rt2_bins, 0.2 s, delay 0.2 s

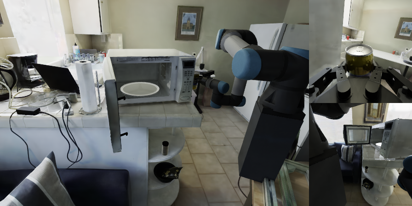R 437 -512 694, 78 -63 -1, -62 -77 16, 54. Camera 251 767 1028, 35 -84 -42, -92 -39 3

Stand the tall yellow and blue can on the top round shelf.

0 120 141 99 129 129 126 213
